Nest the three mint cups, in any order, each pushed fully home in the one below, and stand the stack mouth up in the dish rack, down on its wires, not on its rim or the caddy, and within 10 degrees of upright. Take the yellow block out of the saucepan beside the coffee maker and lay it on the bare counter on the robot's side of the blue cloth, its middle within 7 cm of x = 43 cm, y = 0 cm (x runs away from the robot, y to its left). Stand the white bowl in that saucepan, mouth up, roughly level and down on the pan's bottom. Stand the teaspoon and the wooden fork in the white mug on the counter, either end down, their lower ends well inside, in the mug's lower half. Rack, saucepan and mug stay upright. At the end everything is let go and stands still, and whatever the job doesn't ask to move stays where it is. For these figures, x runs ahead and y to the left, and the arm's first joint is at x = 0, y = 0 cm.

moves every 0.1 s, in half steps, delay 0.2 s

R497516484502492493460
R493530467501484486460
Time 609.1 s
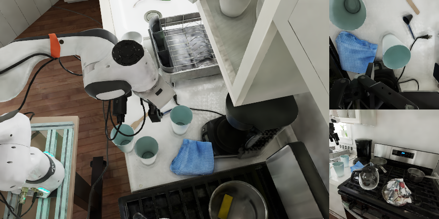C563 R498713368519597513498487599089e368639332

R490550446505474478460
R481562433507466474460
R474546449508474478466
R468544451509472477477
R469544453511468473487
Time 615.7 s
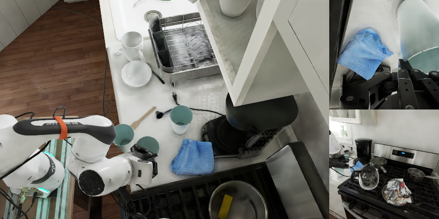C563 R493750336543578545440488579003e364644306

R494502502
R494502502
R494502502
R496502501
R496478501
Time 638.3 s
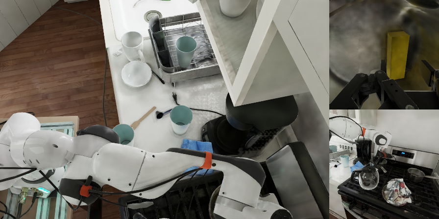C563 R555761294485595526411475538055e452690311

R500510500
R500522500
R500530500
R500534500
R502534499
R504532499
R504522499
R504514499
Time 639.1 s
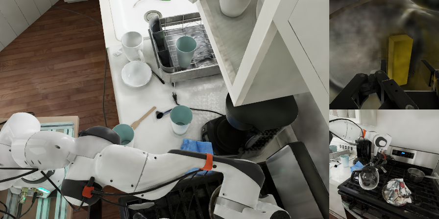C563 R554766294483595526411474538055e452691311

R504508499499500496460
R503504497499498496460
R503504497499498496460
R502504499499498496461
R500504500499498498470
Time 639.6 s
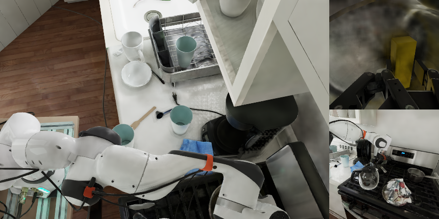C563 R555767294483595526411474538031e453691311

R497504500499498498470
R497504500499498498470
R497504500
R497504500
R497504500
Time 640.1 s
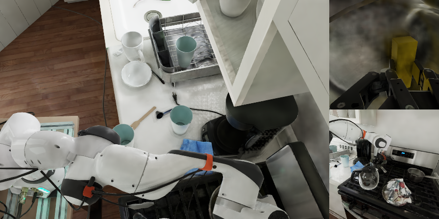C563 R555767294485595526411476538031e452690312

R496504498
R497482500499500498490
R499458498
R502428496494500489490
R505398493490500482490
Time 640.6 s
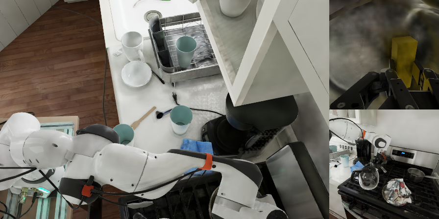C563 R555767294486596526410476538031e451687312

R502370490489500478490
R495352491488500479490
R488348489490500485490
R485354489491500492490
R480382491493500498490
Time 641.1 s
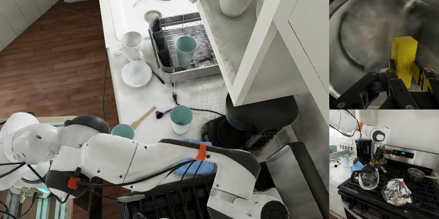C563 R559747294499598522408491539031e445676314

R471408496494500502490
R457442501495500507490
R442466509495500509490
R422492518495500509490
R408504526496502508490
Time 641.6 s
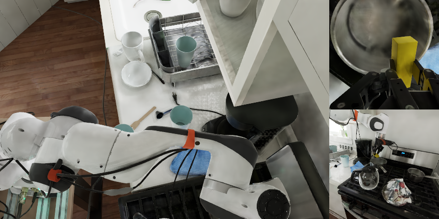C563 R556732295502598521408494538031e438667316

R409508525495502507490
R402508526495502504490
R401508527495502504490
R399508528494500502490
R423500517494500502490
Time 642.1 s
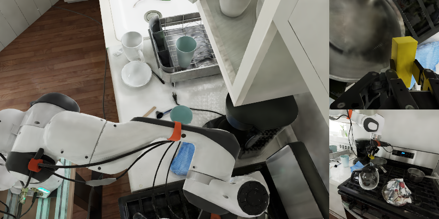C563 R542736302498597523408489538031e428656320

R424500518
R426500520
R421504523
R440496515
R440496518494500499490
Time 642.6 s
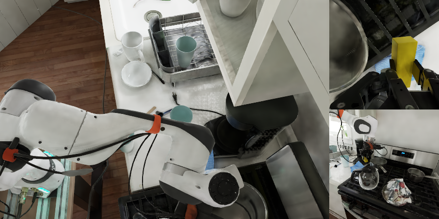C563 R526742308496597523409487538031e416648324

R438496519
R432502525
R450494518
R451496522494502499490
R452500527
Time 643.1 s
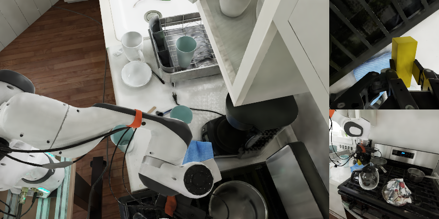C563 R514747314495597523408486538031e407643326

R449506532
R467498522
R469500528496504498490
R471504534496504498490
R467512542497506500490
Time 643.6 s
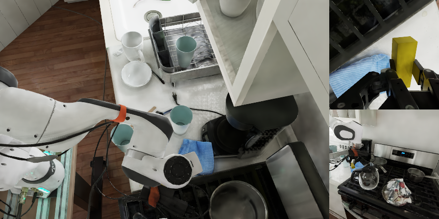C563 R501753321493597523408485536031e398641328

R482502535497506497490
R485504538497508497490
R487506544500508497490
R485508548500508497490
R488514551500508497490
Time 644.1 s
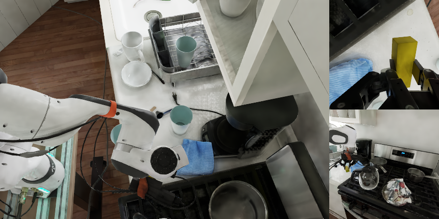C563 R491762329491597521408483535031e394639330

R492518548500508497490
R505522535502508496490
R519522520502508496490
R529520510502508496490
R539516507502506496490
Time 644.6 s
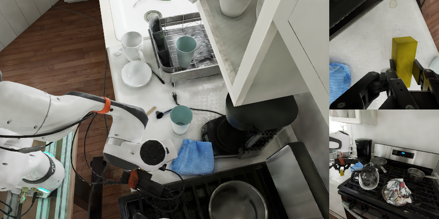C563 R483771336490597521408483536031e392639331

R546512506502506496490
R549508506
R549502506
R549496506
R548494508
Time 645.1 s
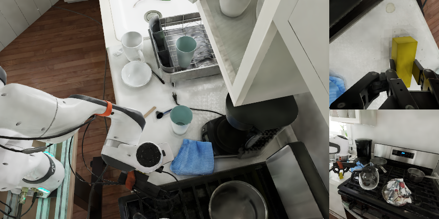C563 R482778336491597521409483538031e395640331

R548494508
R548500508
R548502508
R548500508503500497524
R548500508503500497524
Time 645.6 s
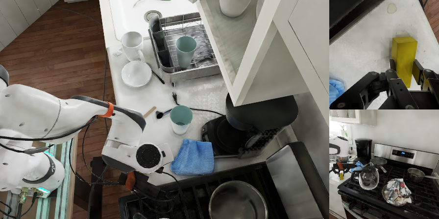C563 R482779336491597521409483538031e396640331

R548500508503500497524
R548496508503502497515
R549488506503502497505
R548484505
R542484504
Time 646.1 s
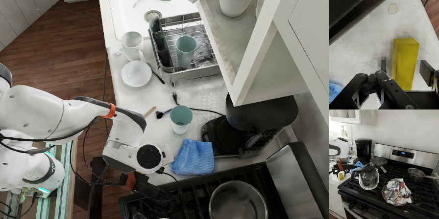C563 R483781337491597522409483538055e398640331

R533486502
R518488500
R506490501
R496492501
R493494501
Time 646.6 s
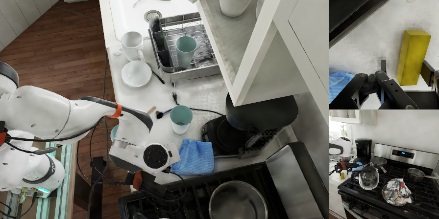C563 R489780337493597522409484538055e401641331

R492494499
R493496498
R495496497
R496494498
R496494498
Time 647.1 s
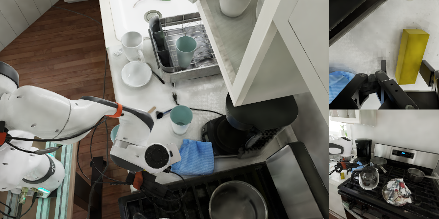C563 R488779337492597523409483538055e401641331

R496496498
R496496498
R495500497
R495500497
R496502498
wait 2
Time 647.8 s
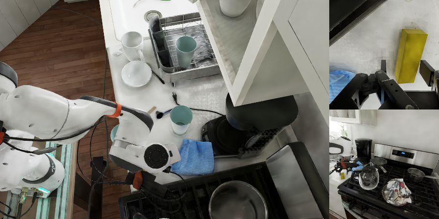C563 R488779337492597523409483538055e400641331

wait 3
R502476499
R502452499
R500422500505502496476
R502400499506504495476
R503378497514506491480
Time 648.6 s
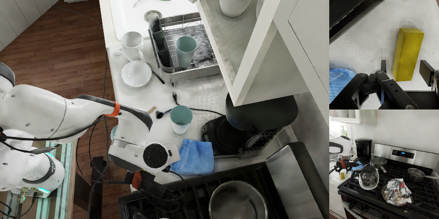C563 R488775338492597523409484538050e396640331

R503364500520508489491
R494372508524508488500
R486386514525506487500
R465406534527506486500
R447422549530508483500
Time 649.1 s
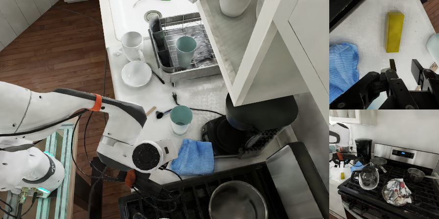C563 R487752338500594534411485542030e380639331

R430434560532508479500
R420438566533508478500
R427454560529506479500
R441468548523504481500
R458482534517502486500
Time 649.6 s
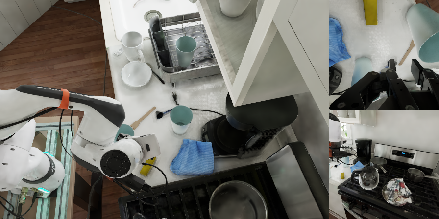C563 R478740348512585551412485545030e361640332

R477500519511502488500
R492510512508502491500
R502516506506502492500
R508518504505500491500
R510518502505500491500
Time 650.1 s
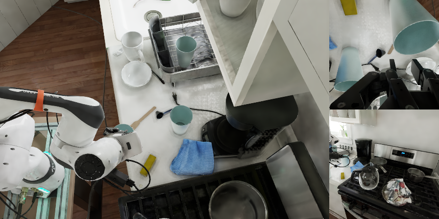C563 R470739353517580557413485546030e349644332

R511518501505500491500
R513514500504500492500
R514508499502500493500
R516504497499500493500
R516502497498500494500
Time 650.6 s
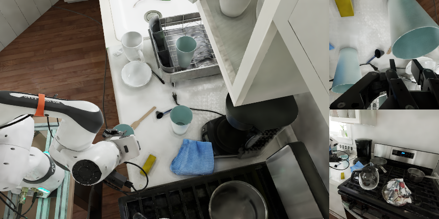C563 R470742353518578559412485546030e348644331

R516500497
R516500497
R514500499
R509500498
R506502498
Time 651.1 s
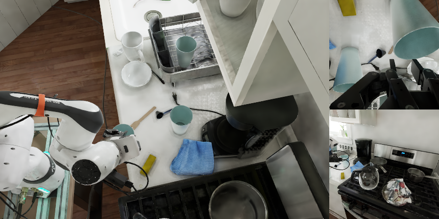C563 R471742353520578559412488546030e348644330

R504502499
hold
hold
hold
hold
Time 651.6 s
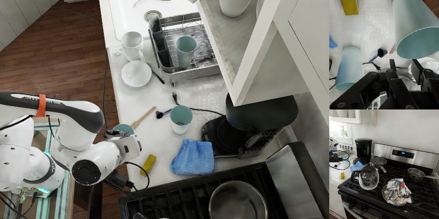C563 R471742353520578559412488546030e349644330

R503496500
hold
hold
hold
hold
hold
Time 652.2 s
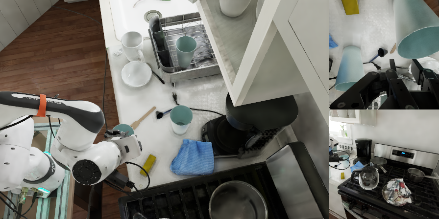C563 R472742353520578559412488546030e350643330

R500518500
R502534499
R503542497
R500548497
R497544497
R496540498
R496528498
R496518498
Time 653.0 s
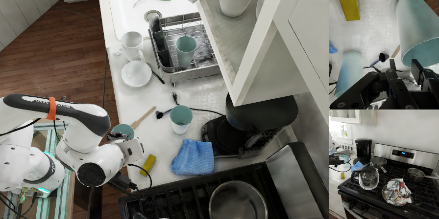C563 R473749353520578559412487546030e355642329

R495510497500500497470
R495504497500502497470
R493504498500502497475
R493504498499502498485
R493504501499500498495
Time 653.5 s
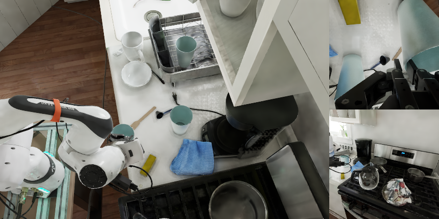C563 R473751353520578559412487546006e357641328

R493502501
R493502501
R493502501
R494502499
R494502499
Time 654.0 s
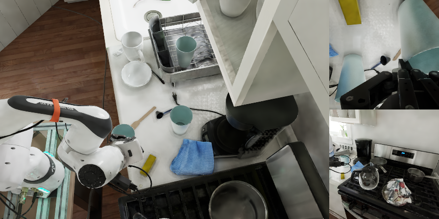C563 R473751353521578559412488546003e356642328

R496502498
R497502500
R499476498
R499450498501502502498
R500426503501506502498
R501406507503510500498
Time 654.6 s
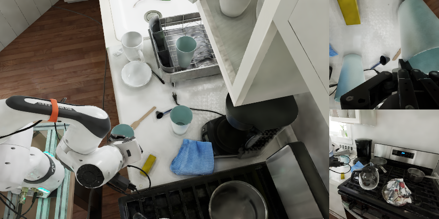C563 R472750353521578559412489546003e353642328

R506400529503516500498
R509406549503522500498
R515406581503528500498
R521404607504534499498e436532529
R530402625507540496498e446528529
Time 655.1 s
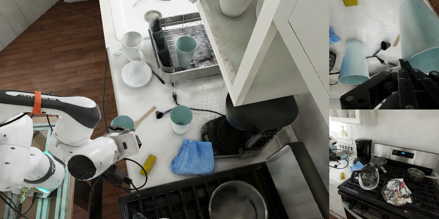C563 R474737359527576559416489554003e344646330

R535402634506542495498
R536412620506538495498
R538420609507534496498
R541428598509532498498
R537446576507524499498
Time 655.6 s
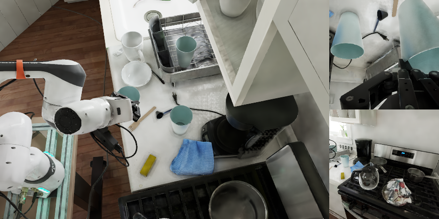C563 R478722380543574552430491571003e336650333

R541450578507522499498
R547452583507522499498
R555452592507524499498
R550460583507520502498
R556462584507520502498
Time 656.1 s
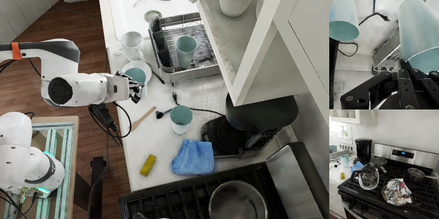C563 R483714391554571546441492580003e337650338

R563462586507522502498
R570460592507524499498
R559468581506520501498
R561470584504520502498
R564468584504522502498
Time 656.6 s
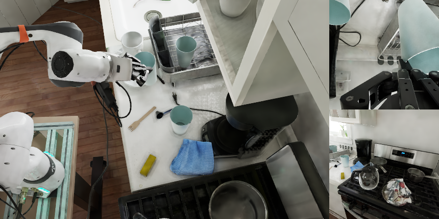C563 R491708403562568540452492587003e342648346

R570462592506524501498
R560468583506518501498
R560466585506518501498
R564464587507520499498
R569460593507524499498
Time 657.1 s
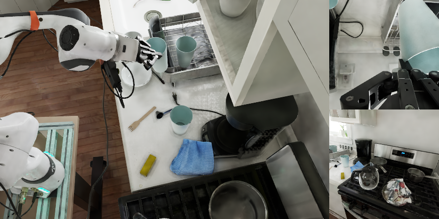C563 R499703414568566533463492593003e349648357

R557466582507518499498
R557464582507520499498e550514567
R560460583507522499498
R560458585507522499498
R549464569506518501498
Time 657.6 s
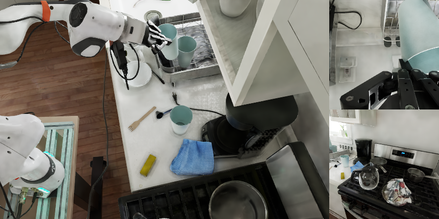C563 R509699426573563525474491596003e355651369

R542474561504518502498
R537480555504518502498
R536482553503518500498
R530484543501516502498
R522494533501514502498
